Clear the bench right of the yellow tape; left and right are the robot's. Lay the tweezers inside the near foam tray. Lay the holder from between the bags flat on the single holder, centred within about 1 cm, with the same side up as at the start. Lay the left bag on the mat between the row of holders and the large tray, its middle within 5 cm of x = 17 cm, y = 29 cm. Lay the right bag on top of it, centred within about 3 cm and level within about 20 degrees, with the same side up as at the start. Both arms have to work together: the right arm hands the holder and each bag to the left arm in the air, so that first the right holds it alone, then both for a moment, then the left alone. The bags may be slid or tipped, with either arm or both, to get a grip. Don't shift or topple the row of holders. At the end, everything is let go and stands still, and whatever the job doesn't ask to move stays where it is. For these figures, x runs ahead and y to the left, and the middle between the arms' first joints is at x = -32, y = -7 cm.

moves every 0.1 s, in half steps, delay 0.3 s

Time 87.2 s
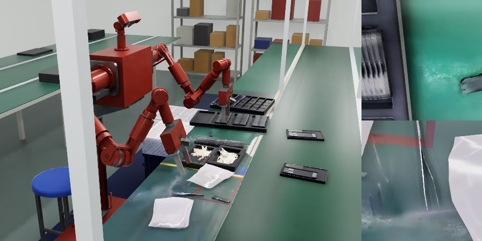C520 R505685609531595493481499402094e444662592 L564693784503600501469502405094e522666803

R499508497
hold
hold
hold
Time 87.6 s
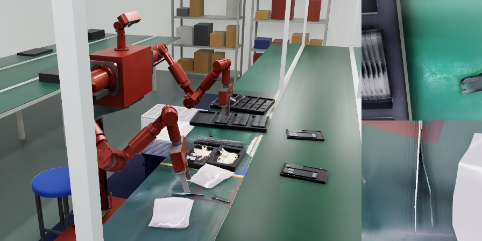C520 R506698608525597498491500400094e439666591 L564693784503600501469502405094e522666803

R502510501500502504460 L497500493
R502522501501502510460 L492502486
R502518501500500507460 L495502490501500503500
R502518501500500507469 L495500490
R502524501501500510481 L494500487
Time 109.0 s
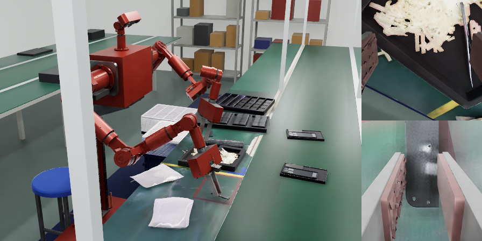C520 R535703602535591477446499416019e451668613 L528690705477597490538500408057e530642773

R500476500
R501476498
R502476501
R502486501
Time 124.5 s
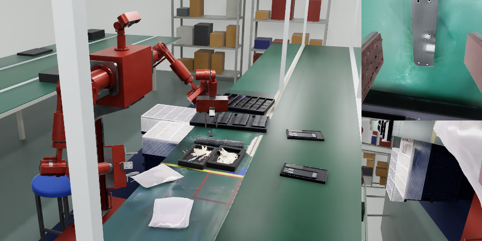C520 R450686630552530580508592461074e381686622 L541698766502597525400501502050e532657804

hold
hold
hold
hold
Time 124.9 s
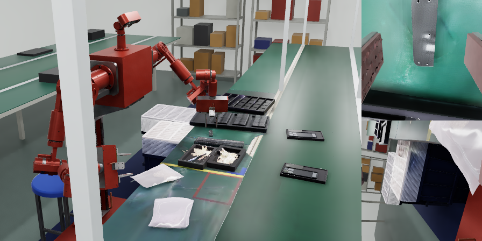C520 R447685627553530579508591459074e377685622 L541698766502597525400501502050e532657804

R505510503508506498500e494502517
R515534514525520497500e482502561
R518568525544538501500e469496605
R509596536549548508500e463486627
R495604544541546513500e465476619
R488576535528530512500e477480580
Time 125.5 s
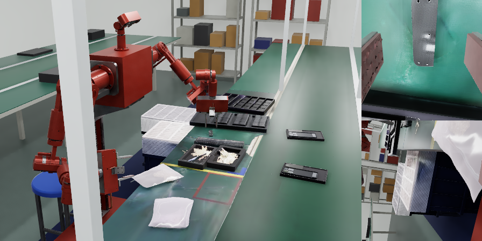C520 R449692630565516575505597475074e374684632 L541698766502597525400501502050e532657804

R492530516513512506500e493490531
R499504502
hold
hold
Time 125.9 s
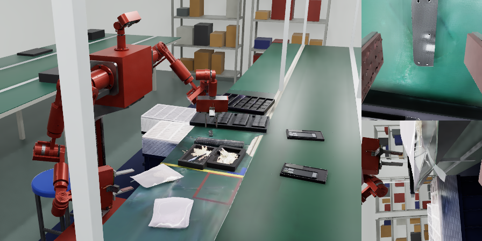C520 R447708636579508561493600496074e368681649 L541698766502597525400501502050e532657804

hold
R509502508502500497485 L496492491498496508530
R518502513503500495485 L493484481492492516530
R516502512503500495494 L494486482492492514515
R516502512503500495500 L494486482493492515500e519474507
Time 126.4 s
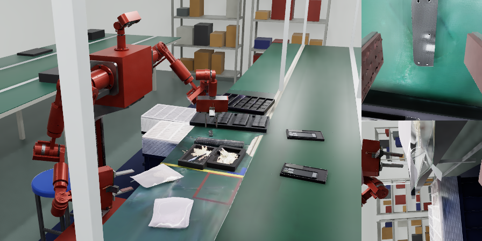C520 R448708636579507560495600496066e369681650 L541698765499597525400499501066e532656803

R518502513503500495500 L491484480491490518500e521470508
R515502514503500495500 L493486484492492514500
R515500514504500498487 L493490481493492515500
R518500513502500501487 L490488478491490518500
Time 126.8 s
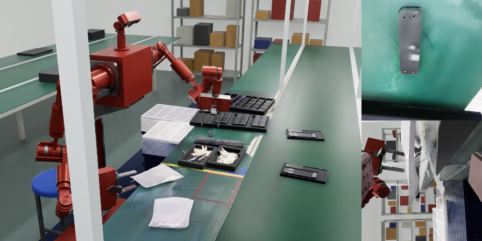C520 R451708639580502560499600498061e371682651 L539694761486597518401487495080e534654803

R514500511500500500494 L494490482493494512500e511484504
R514500511 L494490482493494512500e512482507
R518502513 L492488479491492518500
R514502511 L493490484494494513500
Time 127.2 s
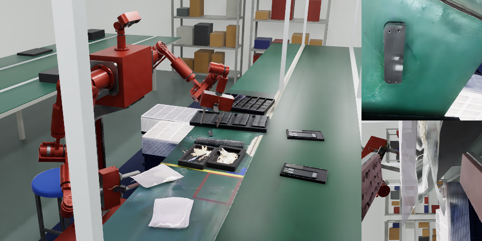C520 R455708641580501560500600500048e374682653 L537692757475596512403476491081e535651802

R504498505500500500460 L491490483494494513500
R500496500500500500460 L490490478491490518500
R500498500500500500467 L493492484493494512500
R500500500500500500485e489498496 L493492484494494510500
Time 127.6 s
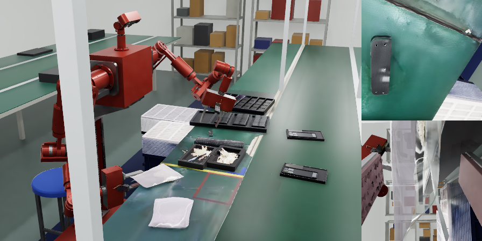C520 R457709643580500560500600500032e375682654 L536690754464593506407465487081e536649802

R500500500500500500489e487498494 L490490478492492516500
R500500500500500500489 L493494484494494513500
R500500500500500500489 L494494482493494512500
L491492476491492515500
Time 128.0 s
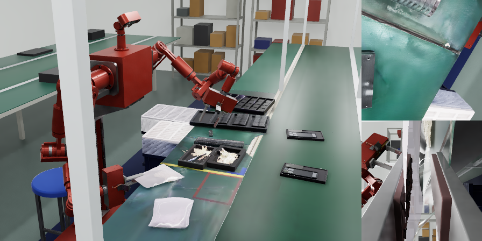C520 R458708643580500560500600499011e374682654 L534688750454589499412455484081e536649801

L493494484494494510500
L493494484494494513500
L490492478491492518500
L494494482494494510500
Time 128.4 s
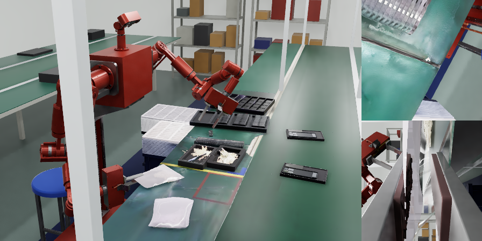C520 R458708643580500560501600499011e374682654 L533687746447584492417447482081e536649800

L493494481494494510500
L488492477491490518500
L493494484494494513500
R500492500 L494496482496494511500
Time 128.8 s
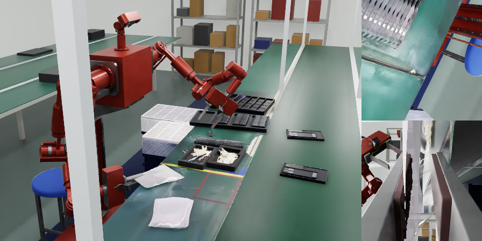C520 R458708643580500560501600499011e374682654 L531685742440578485424438481081e536649799

R500480500e486496501 L491494476492492516500
R500486500e485496498 L493494484493494512500
R499488502 L493496484493494512500
R500482500 L491496476492492516500
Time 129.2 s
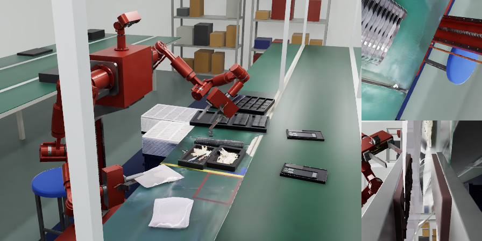C520 R458706644580500560500600499011e373682654 L530684738432570478433429480081e535650798

R500486500 L493496481496494511500
R504486500499498502490 L491496483493494512500
R509482501498496503490 L490494478490490517500
R505488499 L494496482494494513500
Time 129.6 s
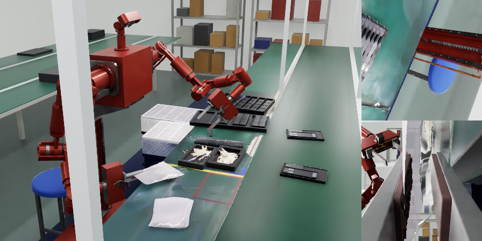C520 R458704643580500560500600499011e371681654 L528683734427563472440422480081e534651797

R505488499496496502490 L494498482496494511500
R509484501495494504490 L491496476491492515500
R507488500 L493498484493494512500
R505488499498498503490 L493496484494494513500
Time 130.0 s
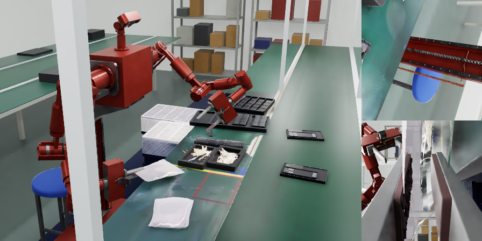C520 R459701644578503562497600498011e371681653 L527682730423554465449416482081e533653796

R507484500498496503490 L491496476492490516500
R507488500 L494498482494494510500
R507488500496496502490 L493498484494494510500
R507486500498496503490 L492498479493492515500
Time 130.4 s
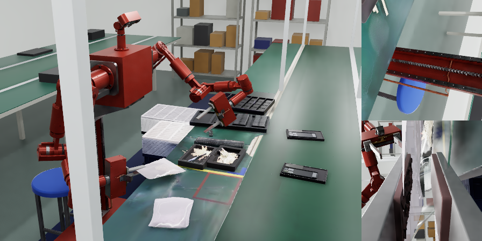C520 R460697643576506564495600496011e372682652 L525681726420543457460410484081e531655796

R505488499497496501490 L491500483494494513500
R505488499496496502490 L493498484493494512500
R507488500 L494498482493494512500
R507488500498496503490 L494498482496494511500
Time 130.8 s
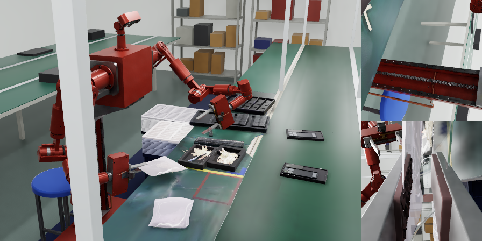C520 R462695643575508566494600494011e373683650 L524681722419534452468406486081e529657795

R504492500 L496498488496496507500
R500488500496496502490 L498490496493494512500
R500480500494494506490 L500480500491490518500
R500478500491494506490 L500478500490490520500
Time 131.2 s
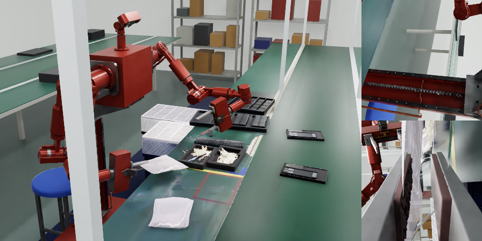C520 R463692643573511567492599493011e374684647 L523680719419526448476404489081e528659794

R500478500492494505490 L500478500490490520500
R500478500494494506490 L501476498490490520500
R500478500492494505490 L498476499489490522500
R500486500493496503490 L500488500494494513500
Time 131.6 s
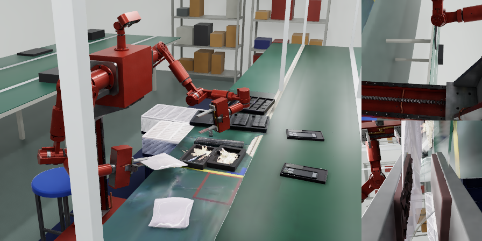C520 R463688643570517570488599488011e374684644 L523676719420511441490401495081e525662796

Re495500490
hold
hold
hold
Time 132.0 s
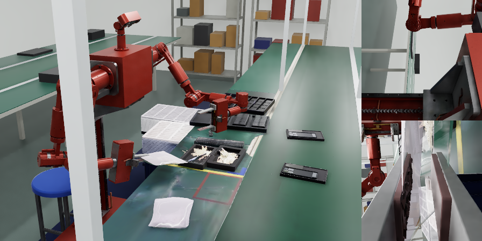C520 R463685643567522571486598484011e375685640 L523673719422501437500400499081e523665797

hold
R505500503503500499490e504502500
R523498512509496496490e523508500
R549496523514490492490e551514496
R572490539519484488490e576518494
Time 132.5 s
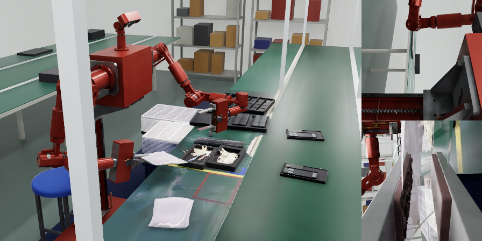C520 R463685643567521571486598484011e377686640 L523673719422501437500400499081e523665797

R588484555522480487490e594516496
R599478572522474487490e611512494
R601472589520466486490e623504490
R597466603516462489490e630494490
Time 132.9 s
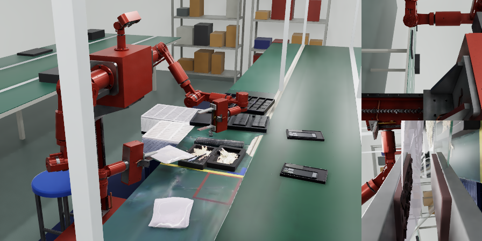C520 R477683651560506580493600497011e390688639 L523673719422501437500400499081e523665797

R589464612510458492490e632482491
R575466615504456493490e629472491
R557472611499458495490e619464492
R541478602493462496490e604460495
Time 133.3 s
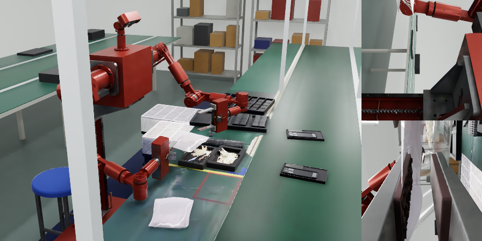C520 R497678672536492593500600509011e415687637 L523673719422501437500400499081e523665797

R528486585489468498490e589458495
R519494565488474497490e572460497
R512498547489480498490e553468497
R505500526493488500490e532480498
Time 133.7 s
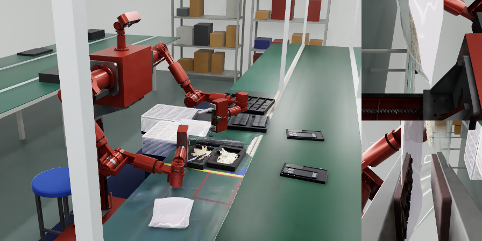C520 R507674693508495600500600505011e436680636 L523673719422501437500400499081e523665797

R502500508e512492500
hold
hold
hold
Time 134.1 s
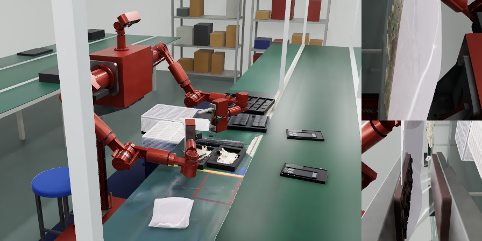C520 R509674699499500600500600500011e445675636 L523673719422501437500400499081e523665797

hold
L500500500500500500460
L500498500500500500460
L500500500500500500460
L500500500500500500460
